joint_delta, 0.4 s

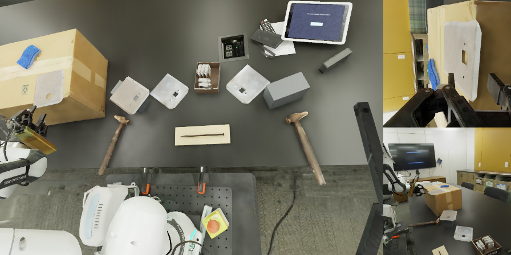R joints 77 35 -11 -113 -104 127 58, 417 564 300, 92 15 -35, -35 -5 -94, 47. Camera 147 -203 954, 28 20 -94, 3 -98 -20

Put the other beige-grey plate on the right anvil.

R534623488556441355604491
